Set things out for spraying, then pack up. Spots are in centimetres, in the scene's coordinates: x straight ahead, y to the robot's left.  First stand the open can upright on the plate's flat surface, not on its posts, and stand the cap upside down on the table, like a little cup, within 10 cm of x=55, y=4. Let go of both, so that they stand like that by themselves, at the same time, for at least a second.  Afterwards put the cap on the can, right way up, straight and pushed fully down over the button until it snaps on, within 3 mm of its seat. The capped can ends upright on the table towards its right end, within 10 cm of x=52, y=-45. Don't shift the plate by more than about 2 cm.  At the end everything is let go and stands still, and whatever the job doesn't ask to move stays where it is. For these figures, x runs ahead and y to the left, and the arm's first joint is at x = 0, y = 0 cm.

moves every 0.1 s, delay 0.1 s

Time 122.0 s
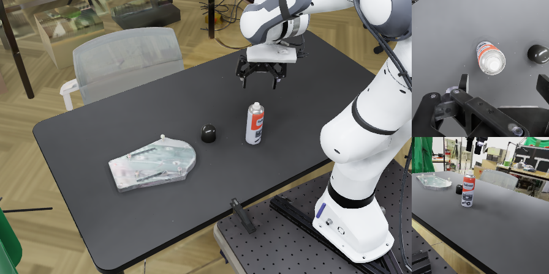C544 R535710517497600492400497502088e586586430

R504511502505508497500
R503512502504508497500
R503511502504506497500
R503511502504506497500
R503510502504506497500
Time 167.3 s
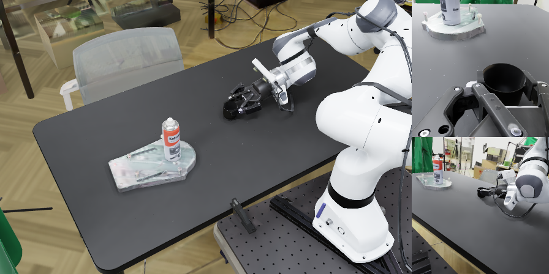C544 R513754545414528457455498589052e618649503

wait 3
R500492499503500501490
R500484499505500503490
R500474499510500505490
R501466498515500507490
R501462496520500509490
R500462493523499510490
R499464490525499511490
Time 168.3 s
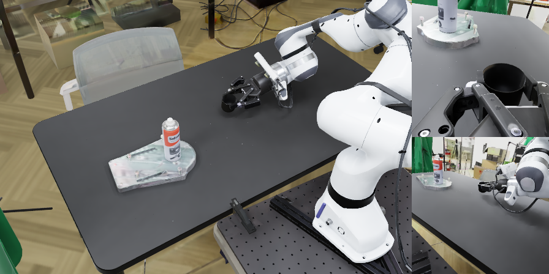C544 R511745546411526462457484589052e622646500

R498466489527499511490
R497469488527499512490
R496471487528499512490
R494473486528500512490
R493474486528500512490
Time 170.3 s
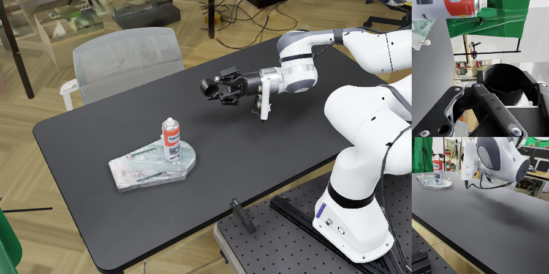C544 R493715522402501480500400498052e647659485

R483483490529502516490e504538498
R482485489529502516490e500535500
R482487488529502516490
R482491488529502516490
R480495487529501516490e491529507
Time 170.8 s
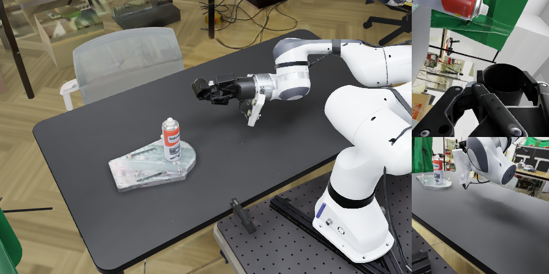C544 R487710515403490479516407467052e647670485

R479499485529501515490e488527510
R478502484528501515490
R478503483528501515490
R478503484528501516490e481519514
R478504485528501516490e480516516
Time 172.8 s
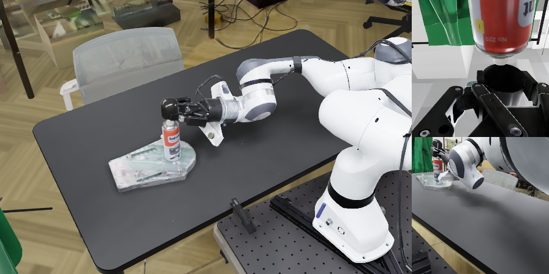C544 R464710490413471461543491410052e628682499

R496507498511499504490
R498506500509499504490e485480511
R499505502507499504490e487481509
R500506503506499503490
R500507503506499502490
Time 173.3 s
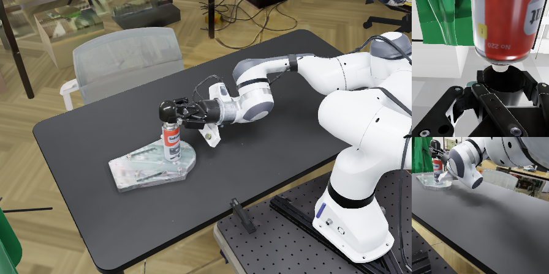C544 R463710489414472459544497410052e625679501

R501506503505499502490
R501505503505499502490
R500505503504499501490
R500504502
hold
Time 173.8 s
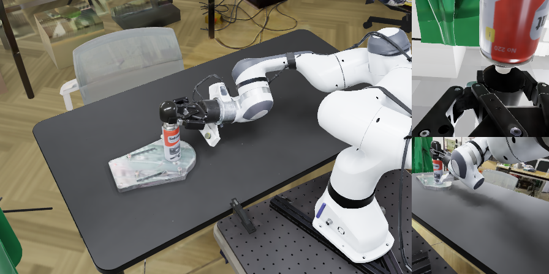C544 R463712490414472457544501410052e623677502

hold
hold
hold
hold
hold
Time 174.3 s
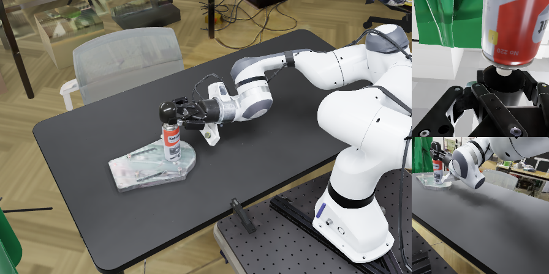C544 R463712490414473456545502411052e622675503

hold
R500498500
R500498500
R501502500
R501506501
R502510501
R501514502
R501515503e493503503
R499516503e491503504
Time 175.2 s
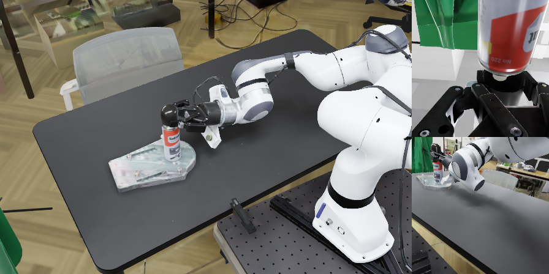C544 R464715490414473456545501411052e622675503

R497517503
R496519502
R496522501
R496525501501500499490
R496527501e487506505
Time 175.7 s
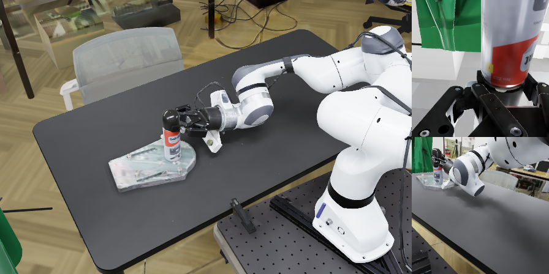C544 R464720490414472457545501411052e621676503

R496533501502500497490e486507505
R496532500502500497490
R496535500503500495490
R496535499503501495490
R496535500503501494490
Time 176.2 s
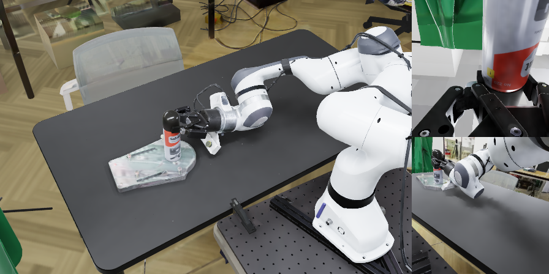C544 R464721491415470456545502411052e619677504

R496535499503501494490
R496535499503501494490
R496525500502501495490
R496514500502501496490
R496500500502501496490
R496486499501501497490
R496476499501501497490
R498467498
R500468498
R502474497
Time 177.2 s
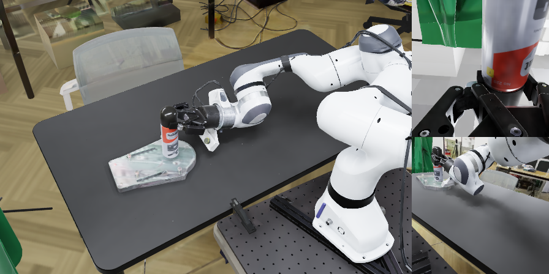C544 R463715491415470457544502410052e620675504

R503483498
R502489498
R502492499
R501493499
R501493500
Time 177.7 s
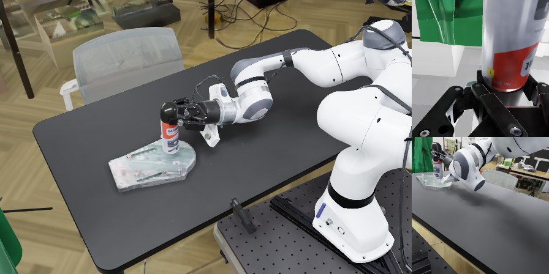C544 R463713491415471457544503410052e621672504

R501493500
R501493500
R501495500
R501498500
hold
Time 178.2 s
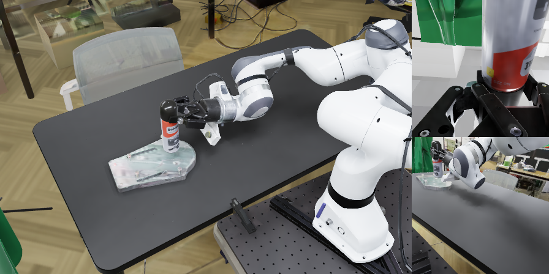C544 R463711491414472457544501410052e622671503

hold
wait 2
R506499505501501501490
R513497510501503501490
R526495518501506501490
R536493523500507501490
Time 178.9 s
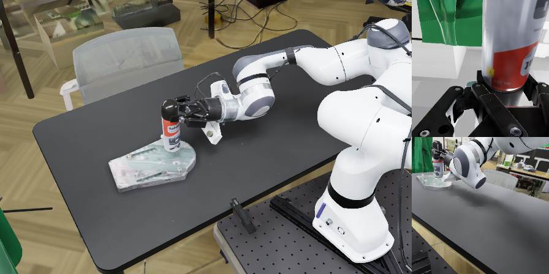C544 R465711493413473459543501410052e625670502

R534493519500506501490
R537495519500506501490
R539496518500506501490
R539497518500505501490
R542498520500505501490e532492475
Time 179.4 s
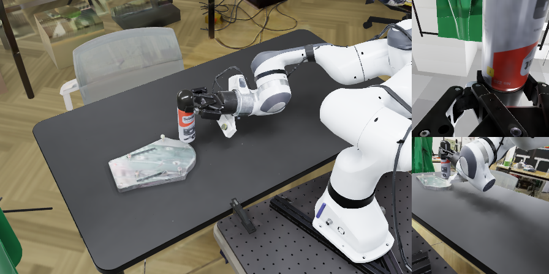C544 R478709502409474468533501406052e636667495

R544499521500505501490e532493474
R545499521501505502490
R546499520501505502490
R546500520501505502490
R545500519501504501490
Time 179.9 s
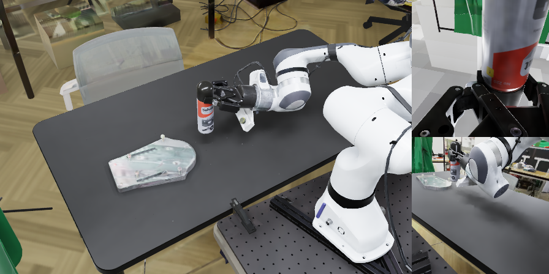C544 R493709513406474477524500403052e646664486

R544500519501504501490
R544500520501503501490e522496473
R544500519502503501490e520499473
R545500520501504502490
R545500523501505502490
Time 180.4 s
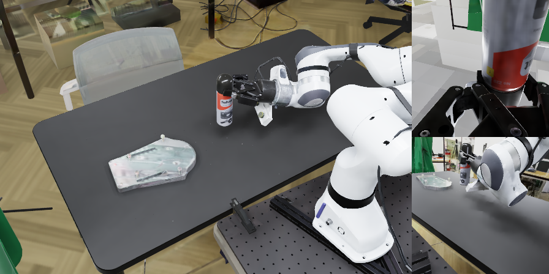C544 R509709522405475484516500401052e654661476

R544502523501505502490
R544503524502504502490
R544504524502504501490
R543504524502504501490
R543505524502504501490e509502483
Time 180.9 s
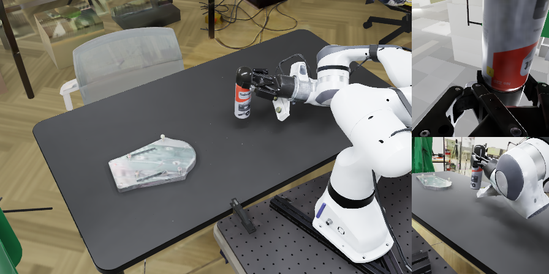C544 R523709531404474493508500400052e659660468

R544505523502504501490e508504484
R544505523501504502490
R544505524501504502490
R544506524501504502490
R543506524502504501490
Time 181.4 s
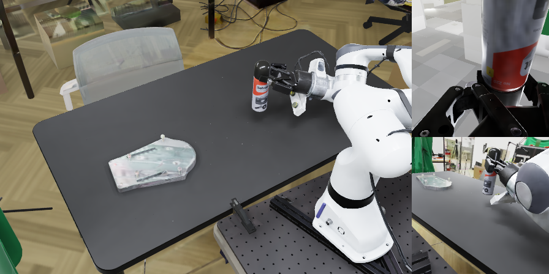C544 R540710542403474502498499400052e662659462

R543506524502504501490
R544506524502504501490
R544507523502504501490
R544507523502504501490
R544508523501504501490
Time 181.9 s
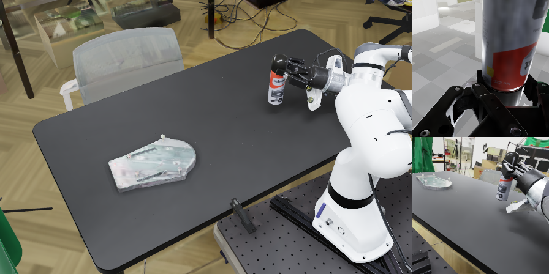C544 R553711551404474509491500400052e664659458

R543508523501504501490
R543508523501505501490
R543508524502505501490
R542508523502505501490
R543509524501505502490e499509505
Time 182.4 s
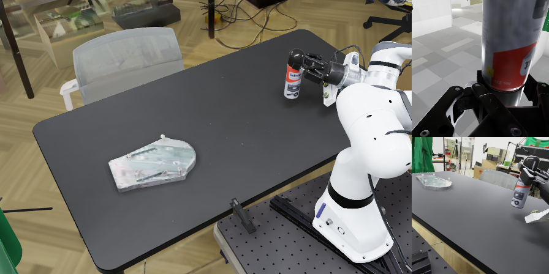C544 R569712561404476517482501402052e664659456

R543509525501505502490e499511506
R542509526501505503490
R542509528501505503490
R542509529501506503490
R541510529501506503490
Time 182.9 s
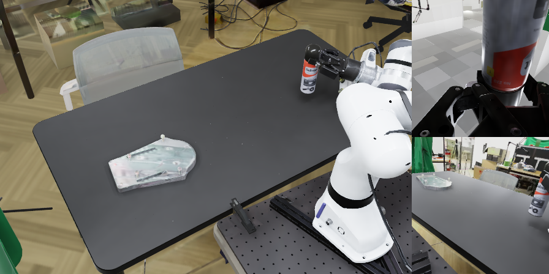C544 R587713570406477525474502403052e665660456

R541511530501506504490
R540512530500506504490e494516518
R539513530500506504490e493516520
R539515531500506503490
R539516531501506502490
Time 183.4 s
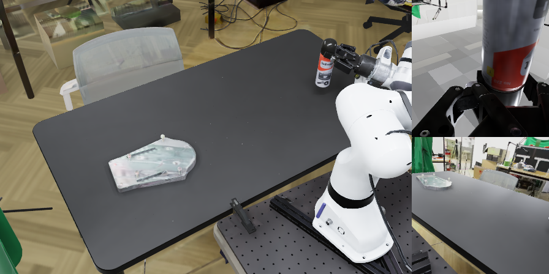C544 R601713579409476533466501406052e664662457

R537516529501505502490
R537519528501506503490
R535522526500506503490e490522522
R530524522500505503490e490520522
R523527518500504503490
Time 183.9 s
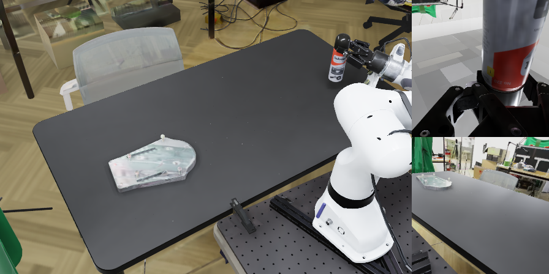C544 R616715590412476542457502410052e663666461

R517527515501503502490
R513527512501503502490
R510526509501503502490
R507526506501502502490e491514517
R504526504e491512517
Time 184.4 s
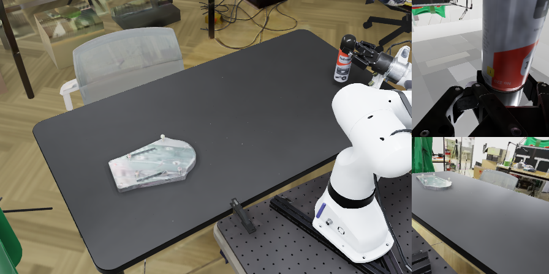C544 R622718594414476545453501412052e661669465

R502526503
R500525502
R500524501
R500524500
R499522499e493510512
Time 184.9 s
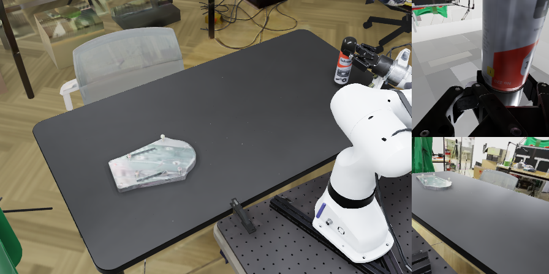C544 R623722595414476546453500412052e660670468

R498521499e493509511
R497519499
R497518498
R497516498
R497516497
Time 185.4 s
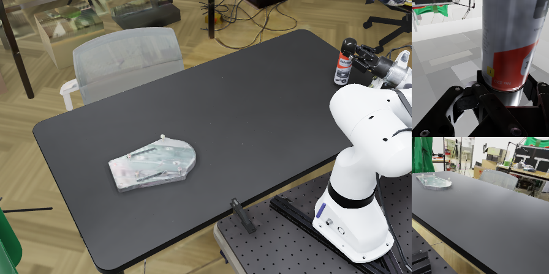C544 R623723595415475546453500412052e659671469

R498515498
R498510499
R499505500
hold
hold
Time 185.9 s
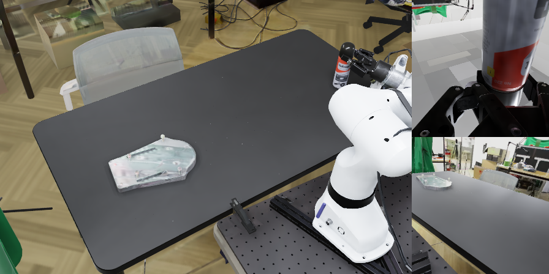C544 R622727595414475545453502412052e658672471

hold
hold
hold
hold
R500499500500501500536
R500498500500501500536
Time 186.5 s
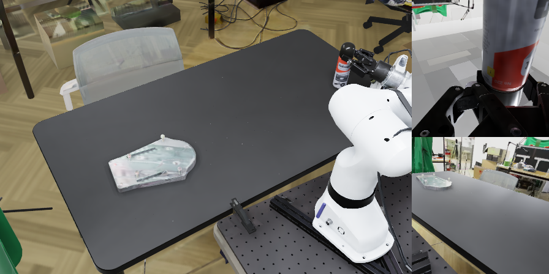C544 R623727595414475545453502412052e658672471

R500498500500501500536
R499498499499500500528
R499499498499500500518
R499499498499500500509
R505497495e500489500
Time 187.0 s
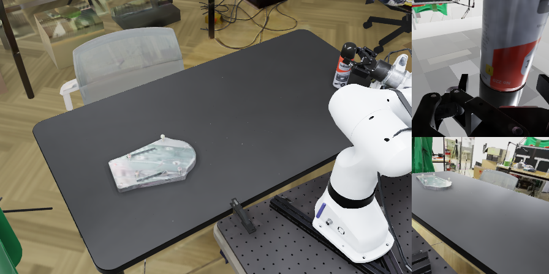C544 R623726595415474545453502412088e658672471

R511494492e502486498
R517490488
R522489485
R525484483498499497500
R526481482498499497500
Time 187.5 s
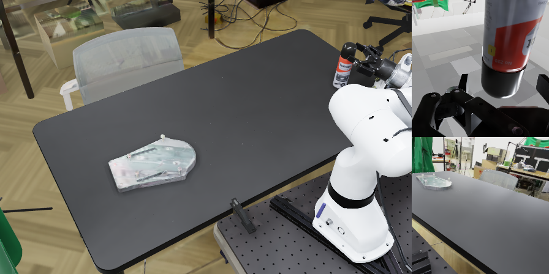C544 R629722593416472546451503413088e659670469

R521481483497499498500
R517483484496499498500
R510487487496498499500
R505491489496498499500
R501496492496498499500
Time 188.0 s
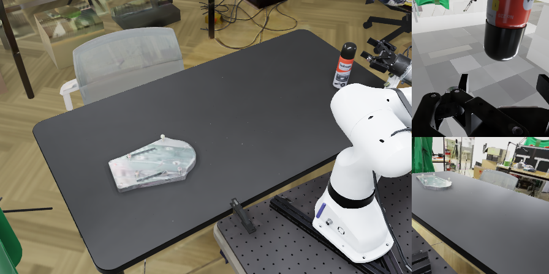C544 R636714589415472546451505413088e661665466

R499500494496499499500
R498502495496499500500
R499502495496499500500
R500503495496499499500
R500503496496499499500
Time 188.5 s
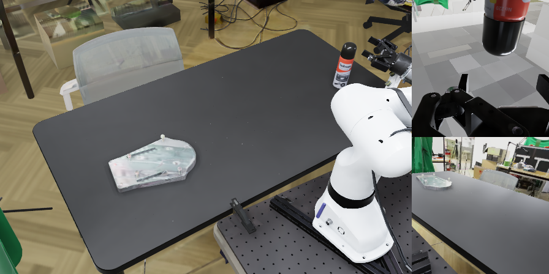C544 R636714589415472546452504413088e661664465

R500502496496499499500
R500501497497499499500
hold
hold
hold
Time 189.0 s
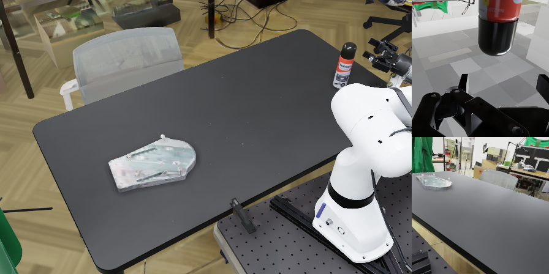C544 R636714587415475545453501412088e661662465

R499501502
R500501502
R500501502
R500501502
R500501502
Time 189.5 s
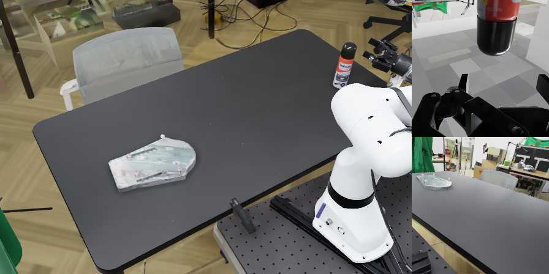C544 R636714587414475545453501412088e661662465

R500501502
R500501502
R500501502
R500501502
R500501502
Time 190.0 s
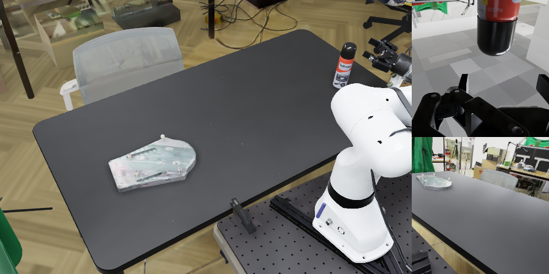C544 R636714587415475546453501412088e661662465

hold
hold
hold
hold
hold
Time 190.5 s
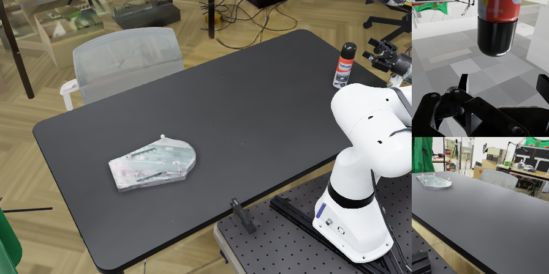C544 R636714587415475546453501412088e661662465

done
